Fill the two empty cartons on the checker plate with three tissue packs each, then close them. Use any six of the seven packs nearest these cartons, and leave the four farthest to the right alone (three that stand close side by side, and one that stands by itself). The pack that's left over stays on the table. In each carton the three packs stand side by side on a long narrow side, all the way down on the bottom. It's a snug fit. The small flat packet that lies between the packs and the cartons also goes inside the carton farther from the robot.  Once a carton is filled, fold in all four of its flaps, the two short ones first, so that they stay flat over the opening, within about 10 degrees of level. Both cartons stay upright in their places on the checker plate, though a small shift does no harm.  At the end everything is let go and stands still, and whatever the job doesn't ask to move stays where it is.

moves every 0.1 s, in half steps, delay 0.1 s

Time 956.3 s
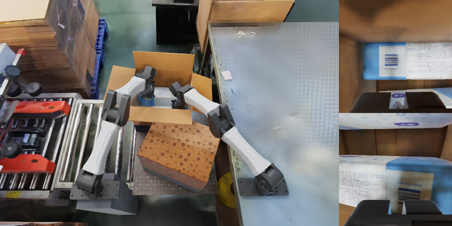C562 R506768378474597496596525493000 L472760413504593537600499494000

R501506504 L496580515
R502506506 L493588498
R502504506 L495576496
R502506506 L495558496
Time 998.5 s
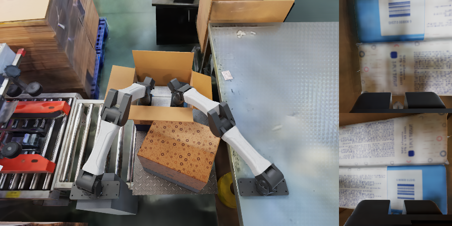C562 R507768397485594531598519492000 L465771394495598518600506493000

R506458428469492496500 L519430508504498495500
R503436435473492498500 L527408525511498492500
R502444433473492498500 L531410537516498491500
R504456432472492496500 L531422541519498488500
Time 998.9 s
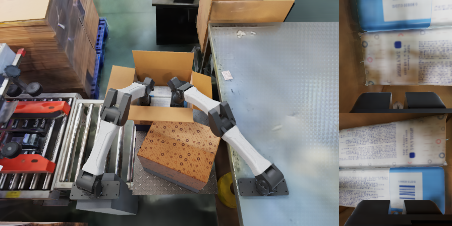C562 R506764397484593532598520492000 L464768390493599512599508492000

R506482425469492496500 L530440540517498490500
R512508416466492491500 L530456533516498491500
R515516411463492491500 L527462529513498490500
R515514411463492491500 L529462531514498492500
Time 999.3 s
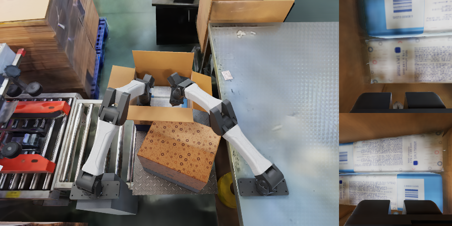C562 R505758400481592535597522493000 L464764392494599514599508493000

R516514415464492489500 L527462529514500492500
R516514422467494490500 L525466529514500492500
R518512434473496491500 L519474526511500494500
R514508449478496491500 L512490519508500497500
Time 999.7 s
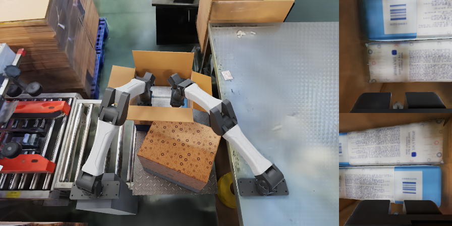C562 R506759395482594527597521493000 L467759393496598517600505493000

R513506460484498492500 L504502512
R508502471490498493500 L499510506
R505502484495498496500 L498510501
R502500493 L498510501
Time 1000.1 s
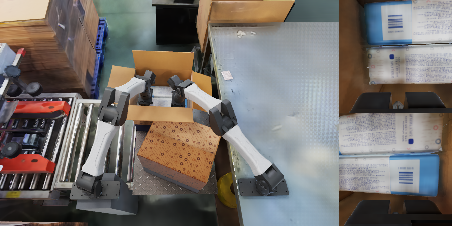C562 R507759390484597519598518493000 L468758395497598520600504493000

L497510500
R504498502 L497510500
R502498503 L496510498
R502498503 L498508497
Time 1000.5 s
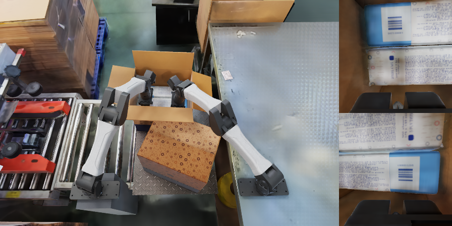C562 R508760389485597518598517493000 L468758396497598520600504493000

R500496507 L496510495
R500496507 L496510495
R499496508 L496508495
R499498508 L496510495
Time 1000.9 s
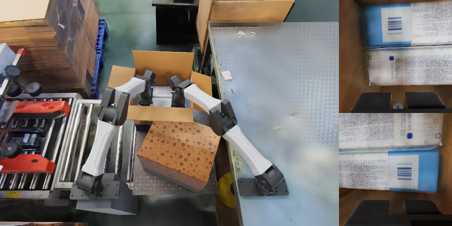C562 R508759388485597518598517493000 L468758396497598520600504493000

R499500508 L496510495
R499500508 L496508495
R499500508 L496508495
R498460511504502502500 L496466501
R496422515508502504500 L496426505
R500380520509502506500 L496384505
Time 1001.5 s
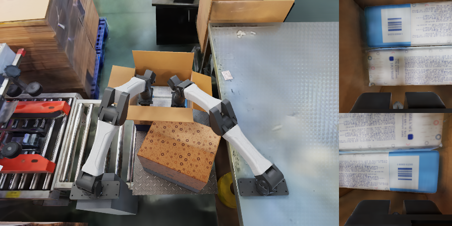C562 R507757389484597519598518493000 L469755397498598521600504493000

R506352521510504507500 L495356496
R512348516510504507500 L488338491
R521358511509504506500 L484322492496498501500
R527418499 L484354492
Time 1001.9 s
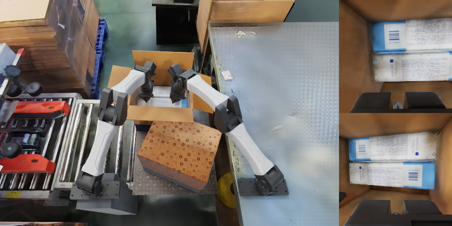C562 R505734394477593529597525495000 L470742401498598522600504494000

R520440487499502498500 L486362478500500500500
R510448477498498497500 L480370460494502502500
R520432483499502498514 L494364429491510502500
R530402497504506505505 L515352414494518499500
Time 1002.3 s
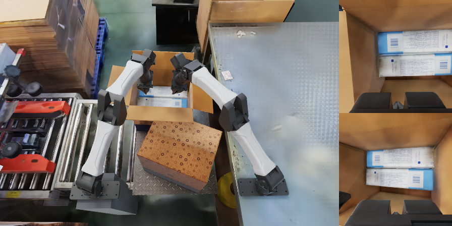C562 R505719396473590535595530496000 L470724402499597525600503494000

R554406512504514505528 L518386388488524501500
R573424523498522504520 L527412379488528501500
R593462527490528500521 L529436380486530501500
R576506515485524496500 L517454420492522499500
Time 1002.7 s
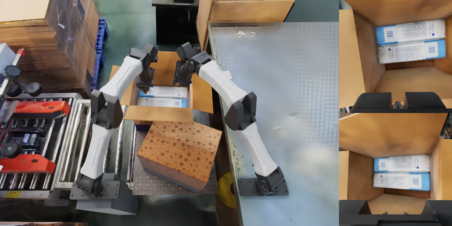C562 R512702400472586542594535492030 L474709386500598520598503483000

R575528503478524494519 L511464432496520498500
R576526498476526495520 L505470421499522498500
R580514500478530497510 L507468407499526498500
R590508502479532499515 L514478416508530494500
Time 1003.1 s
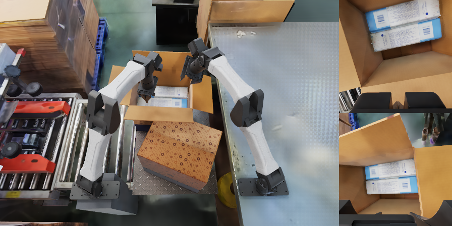C562 R523705404477589540593532481050 L474710373499599513597505474000

R603504507480536497517 L522494430516532491500
R604506504482536499508 L517514440518530491500
R600506502482536499506 L515528464521526491500
R593506500482536499508 L514534482526522491500
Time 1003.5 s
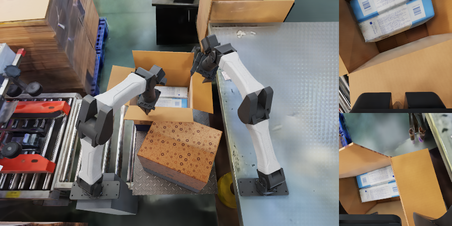C562 R539704407484591538588531464069 L476714360501599514592505461000

R588504504483536500505 L511534494528520491500
R593506497481536502500 L509530498528518491500
R595504493481536502500 L507526500527516492500
R596500490483538500500 L505528496524514495500
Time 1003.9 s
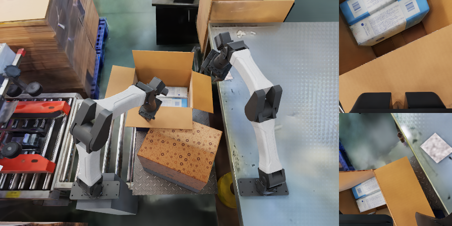C562 R551703410488592537582530452074 L476722358505597522589505455000

R596498490483538500500 L503518498518512497500
R593498487484538502500 L503514498512508499500
R592502486484536502500 L502514496507506500500
R594502482482538503500 L506498501515508496500
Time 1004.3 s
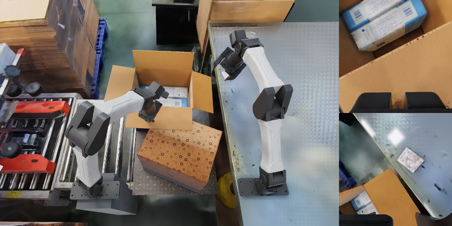C562 R567701412493593536572530437074 L476723357507596528588508452000

R595500483484538502500 L508482507524508492500
R591502481484538502500 L510468510532510489500
R592502476482538503500 L510450513536510488500
R592502473482538503500 L511434514540510487500
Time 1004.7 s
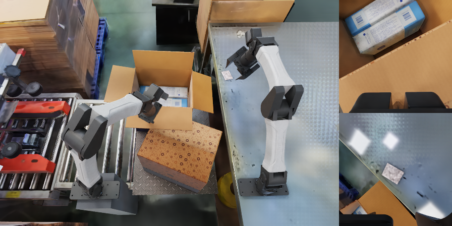C562 R582699413497594535560530425074 L477722357511593536586509450000

R591502471484538502500 L506422518542508489500
R591502468484538502500 L490418517544506492500
R592502466485540504500 L477422513545504496500
R589500465485540504500 L466428505543502500500
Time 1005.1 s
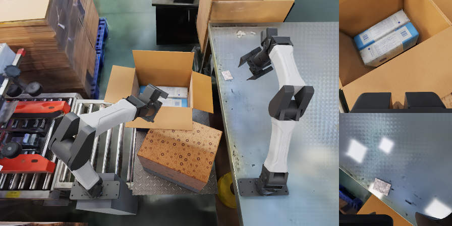C562 R596698412500595533546529416074 L478712359519584552586512450000

R589502462485540504500 L452430499541498504500
R589502462485540504500 L439432496540496507500
R587504459484538505500 L428434492538494511500
R589504455484540505500 L444452495528494511500
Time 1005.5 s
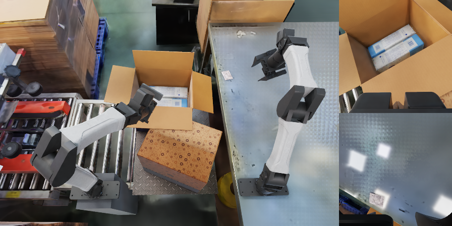C562 R609696410503595531532528410074 L473705358518575564586520452000

R587504452484540505500 L463470501520496510500
R584500452485540504500 L476486501513498508500
R583500447485540504500 L478496497508498507500
R583502444485540504500 L480496493505498506500
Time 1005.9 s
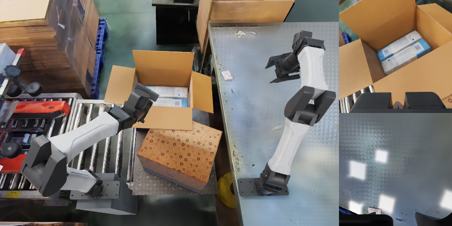C562 R623695406506596528516527405074 L469701358516570570586525456000

R582506443484540505500 L482494493505500504500
R581508438485542506500 L485492494
R580508437485542506500 L490492497
R574506436485540506500 L496494501
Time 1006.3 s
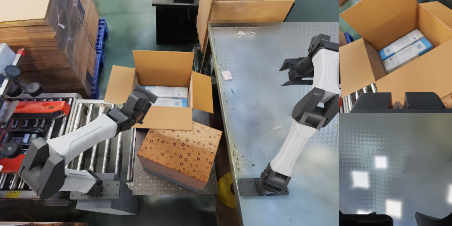C562 R639694399509597524496525403074 L467700357515569571585528456000

R573502437486540505500
R573504434485542506500
R569504432485540506500
R568506428486542508500
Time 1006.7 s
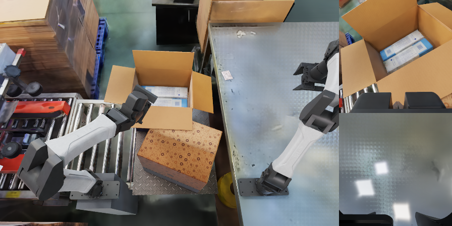C562 R650692393511597522481523405074 L467700358514568572585528456000

R569504425486542508500
R564502426488542507500
R562502423488542507500
R559506422486542508500
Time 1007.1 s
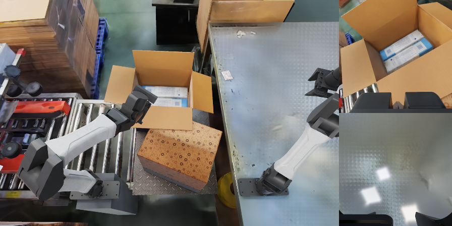C562 R662691384513597518463522410074 L467700357514568572585528456000

R555508423487540510500
R555510421487540510500
R553508417487540510500
R548506418487540510500
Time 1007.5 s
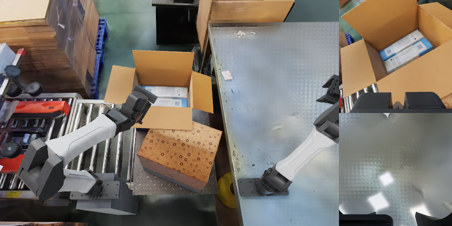C562 R674690374514598514445520419074 L467700358514568572585528456000

R546506415487540510500
R544508412486542511500
R540510414487540512500
R540512410487542512500
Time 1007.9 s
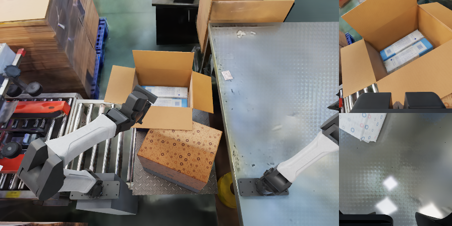C562 R683690364514598511433518428074 L467700358514568572585528456000

R538512408488542511500
R535512411488540511500
R532514410488540511500
R531516409487540512500
